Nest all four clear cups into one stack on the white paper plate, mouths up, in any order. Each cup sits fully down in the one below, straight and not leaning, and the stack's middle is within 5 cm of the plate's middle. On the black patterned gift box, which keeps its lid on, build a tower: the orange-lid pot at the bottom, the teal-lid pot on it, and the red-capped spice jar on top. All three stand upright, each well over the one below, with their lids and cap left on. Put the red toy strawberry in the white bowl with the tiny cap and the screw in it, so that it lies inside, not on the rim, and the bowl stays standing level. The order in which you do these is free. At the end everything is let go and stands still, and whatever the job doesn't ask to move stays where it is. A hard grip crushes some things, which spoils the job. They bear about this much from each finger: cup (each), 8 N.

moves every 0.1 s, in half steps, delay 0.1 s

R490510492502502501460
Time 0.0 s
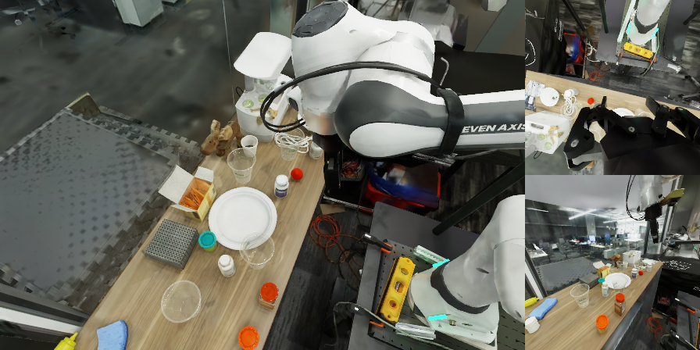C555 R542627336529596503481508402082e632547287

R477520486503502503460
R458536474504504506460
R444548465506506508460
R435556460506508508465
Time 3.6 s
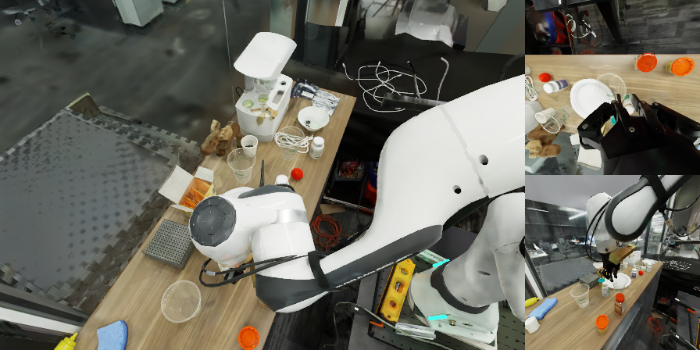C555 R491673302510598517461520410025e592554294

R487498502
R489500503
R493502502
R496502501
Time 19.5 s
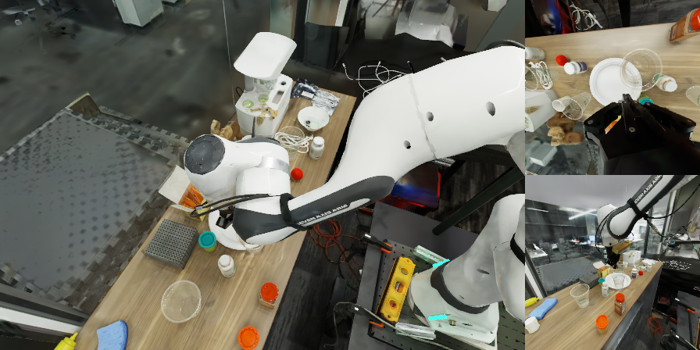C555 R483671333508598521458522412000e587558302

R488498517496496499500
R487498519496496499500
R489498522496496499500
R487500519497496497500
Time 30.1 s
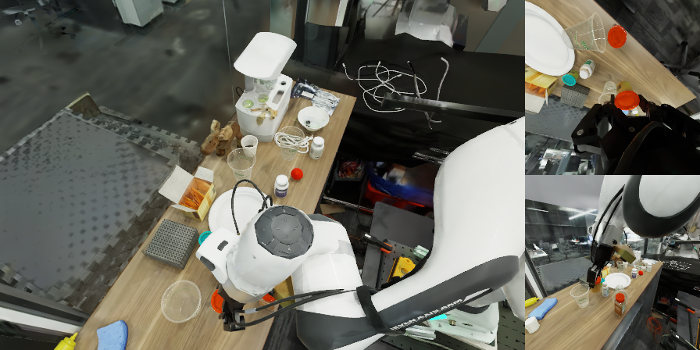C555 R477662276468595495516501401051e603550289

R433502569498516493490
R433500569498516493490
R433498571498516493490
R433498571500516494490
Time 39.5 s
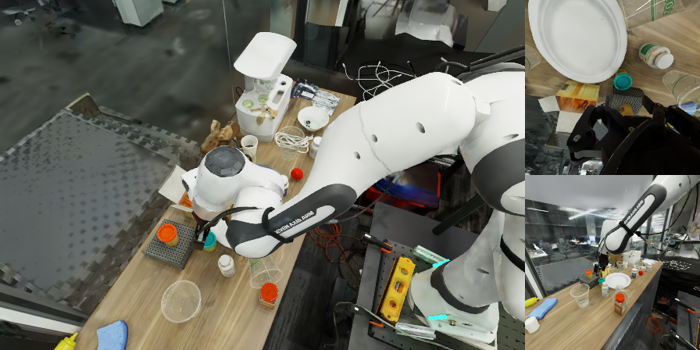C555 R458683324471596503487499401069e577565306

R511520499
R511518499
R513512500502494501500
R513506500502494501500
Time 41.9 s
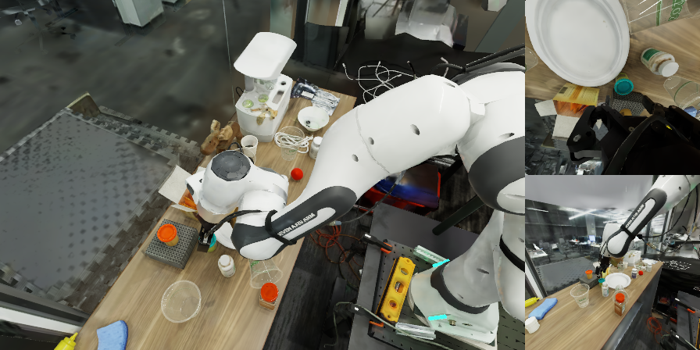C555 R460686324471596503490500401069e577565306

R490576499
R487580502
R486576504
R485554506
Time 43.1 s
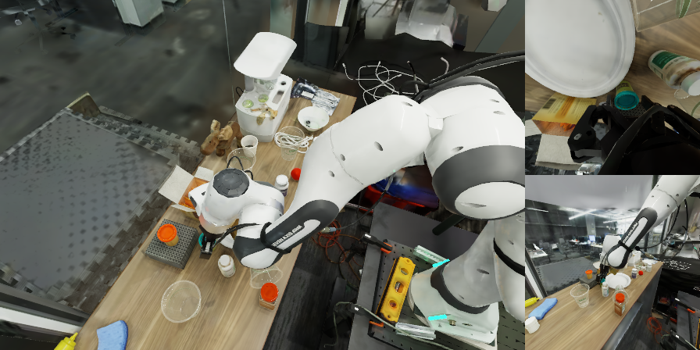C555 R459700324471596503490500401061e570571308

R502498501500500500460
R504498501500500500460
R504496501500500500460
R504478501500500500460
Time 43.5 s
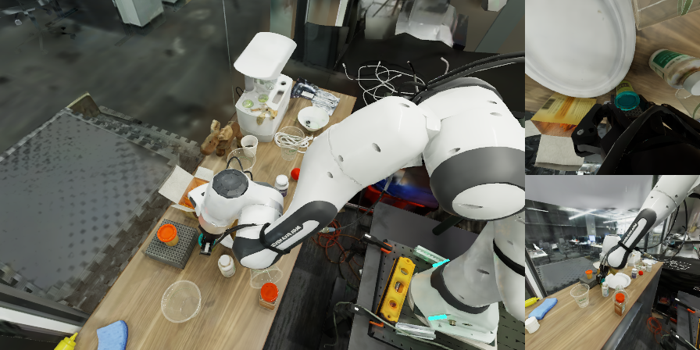C555 R458700324471596503489500401051e570572308

R504458501
R504412499
R507368498
R514334496
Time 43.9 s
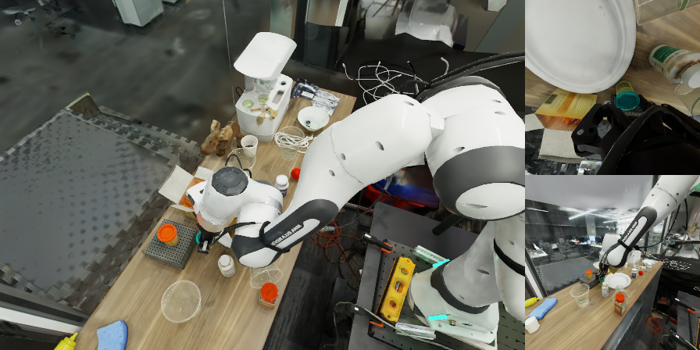C555 R456696325469595504489501401051e572570307

R521316494
R526362492496500494490
R508392488496500494490
R485418487494502494490
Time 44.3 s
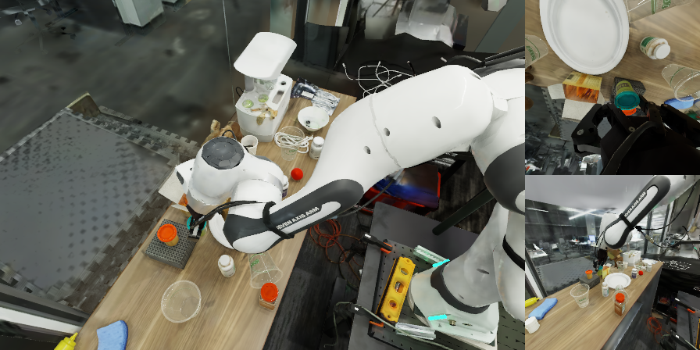C555 R455673325468595506488502401051e580563304

R454450485494504494490
R435472485494508494490
R442490483493506496490
R440506485496506494490
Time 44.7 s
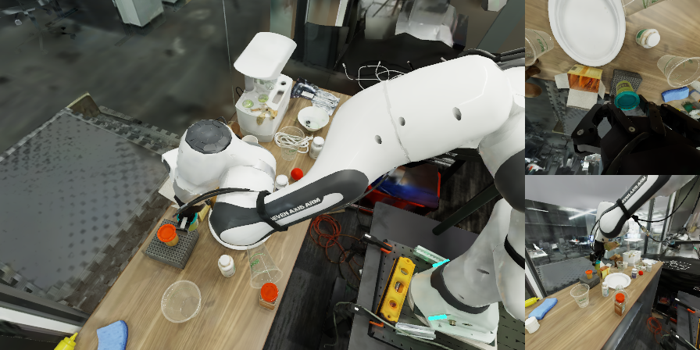C555 R450664325469595506486501401051e580562304

R446512491496506494490
R449510496497506495490
R454506498497506495490
R467502498500504494490
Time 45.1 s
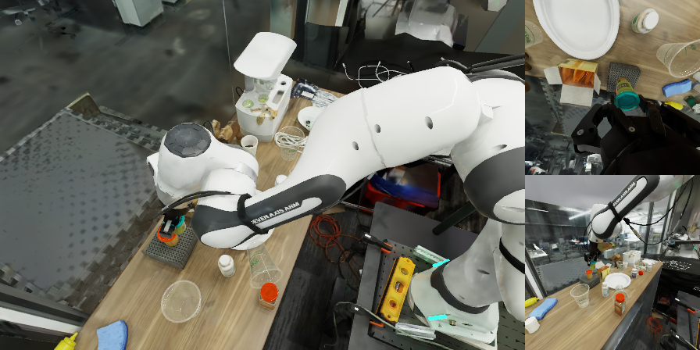C555 R442665324469595505483500402051e574567304

R473500498500502494490
R478498497500502494490
R480498496500502494490
R482498496499502496490
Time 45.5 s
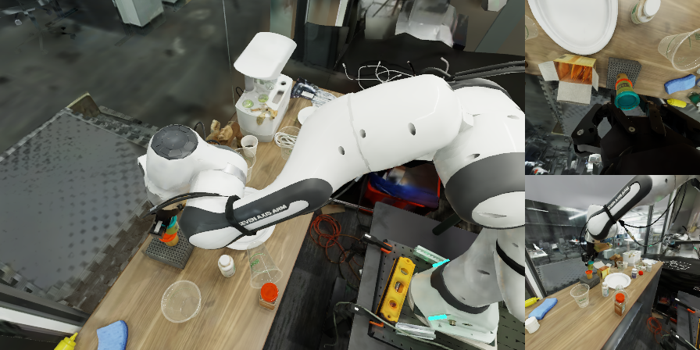C555 R438666324469595506481500402051e571570304

R482500496499502496490
R484500497500502494490
R490500497500502494490
R495500496500502494490
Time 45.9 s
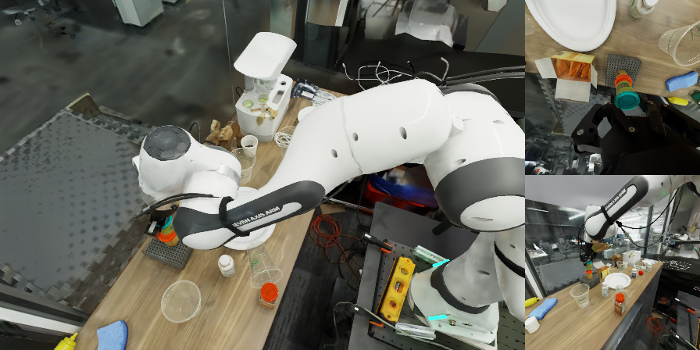C555 R435666324469595506480500402051e569572304

R499498496
R503498497
R505496497
R505496497
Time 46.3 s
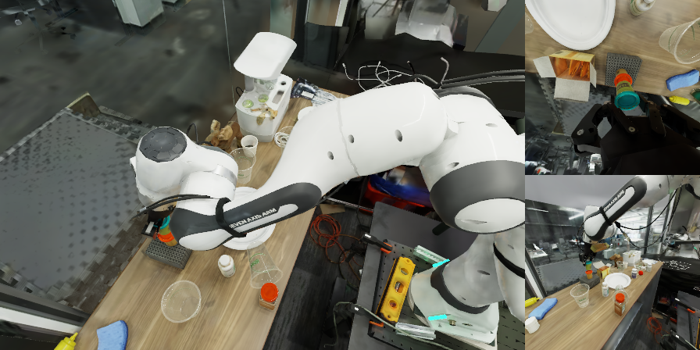C555 R434666323469595507479500402051e568573304

R505496497
R503498497
hold
hold
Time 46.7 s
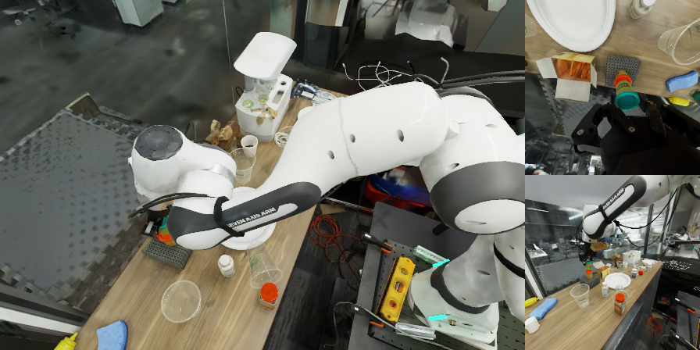C555 R434665323471595507479500402051e568573304

hold
R497510501
R496516501
R493518502
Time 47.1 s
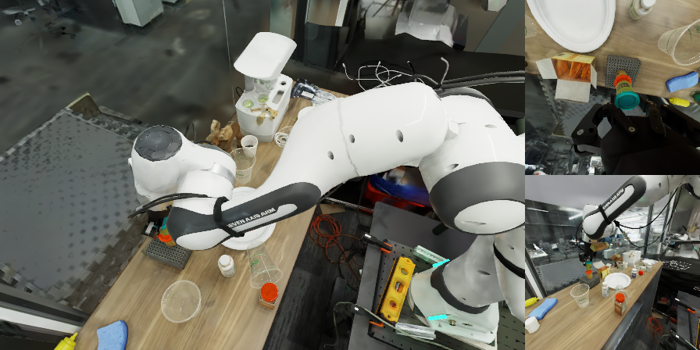C555 R434666323472596507479501402051e567573304

R491520501
R491520501
R492514499
R492514499
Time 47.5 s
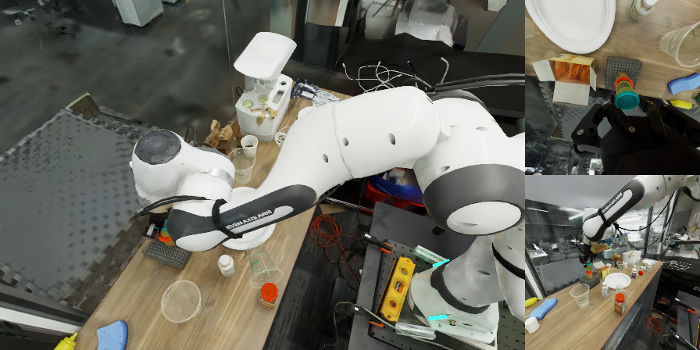C555 R434669323473596506479500402051e566575304

R492514499
R491508501
R491504501
R489500501500500506490
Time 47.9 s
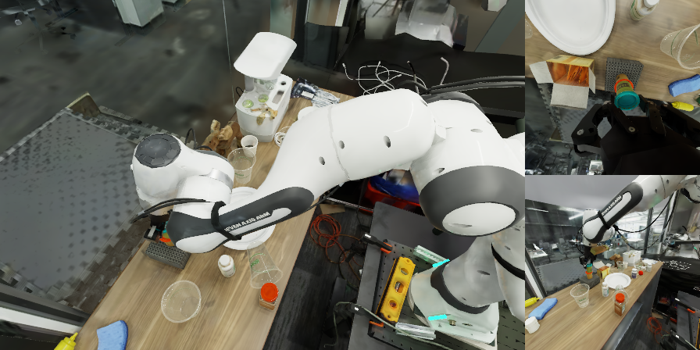C555 R435671323474596506479500402051e565575304

R491502501
R491500501
R491500501
R493502502
hold
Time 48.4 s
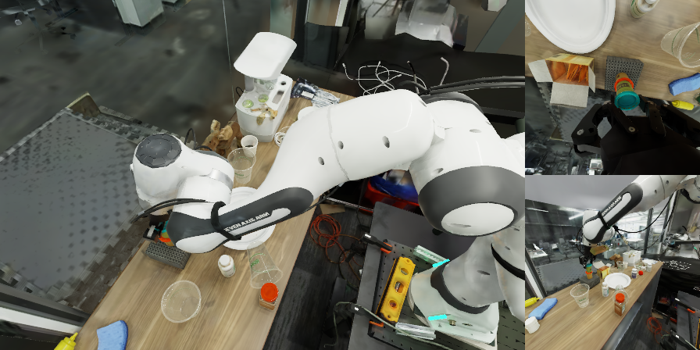C555 R434671323472596506479500402051e565576304

hold
hold
R504500499
R504500499
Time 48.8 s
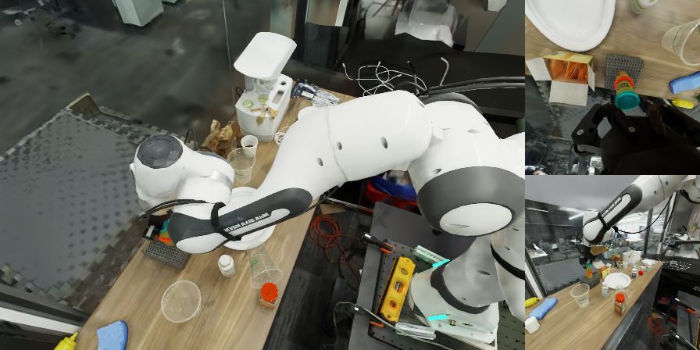C555 R433671323471595506479500402051e565576304

R504500499
R504500499
R506500500
R506500500
R506500500500500500519
R506500500500500500519
R504500499501500498519
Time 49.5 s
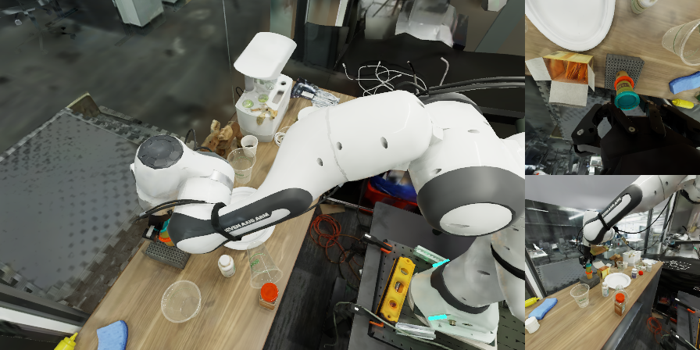C555 R433671323471595506479500402054e565576305

R504496499500500500512
R501476498
R501458498
R518438491500504500500
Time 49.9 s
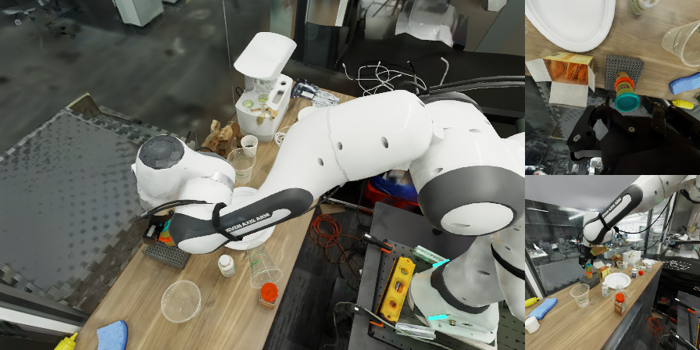C555 R433671324471595506479500402069e566575304

R536428480499510497500
R561444467499516496500
R582462455498522493500
R595482449500526494500
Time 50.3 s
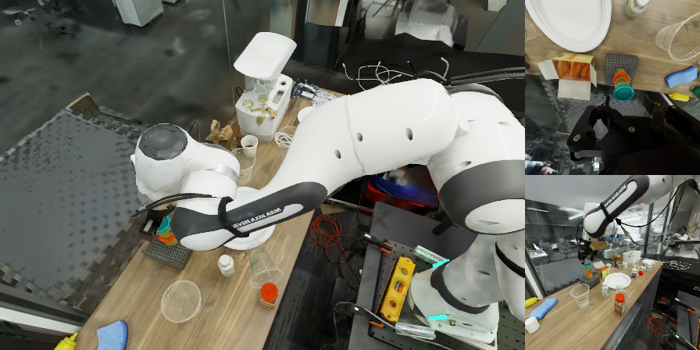C555 R436662322469595507474499403069e570570303

R601492449500526494500
R602496453501528496500
R596496456503528499500
R593498459503528499500
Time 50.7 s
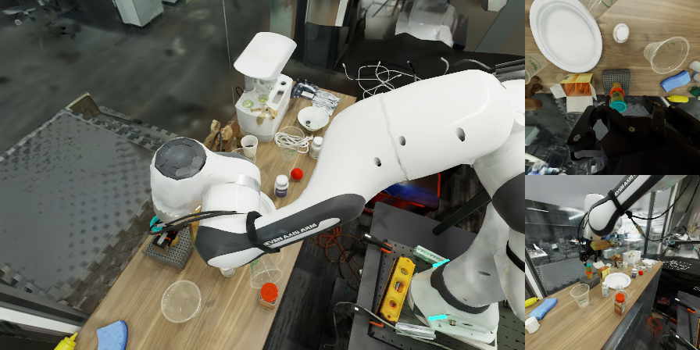C555 R448661314473596510462499408069e579562298

R591498458502528501500
R590498458502526501500
R588498457501526503500
R586500456501526503500
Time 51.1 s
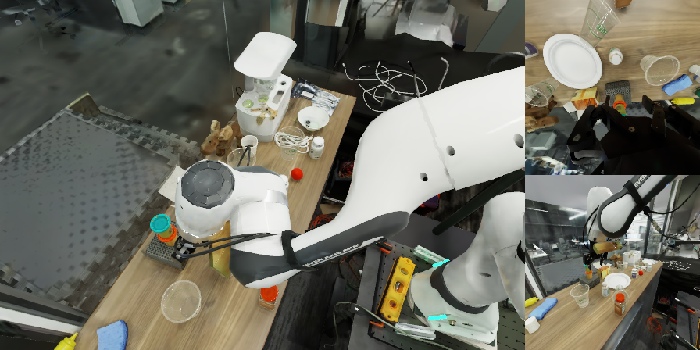C555 R461662308476596515449500414069e588557294

R585502458501526503500
R583502458501526503500
R581502459501526503500
R579502458501528503500
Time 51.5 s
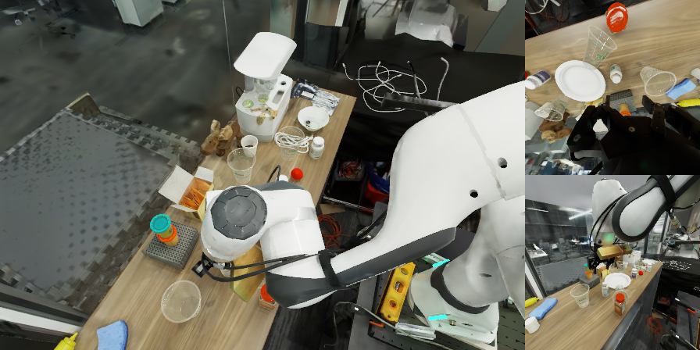C555 R474664301478596518438500422069e596552291

R579500458501528503500
R579500458501526503500
R579500458501526503500
R579500458501524503500
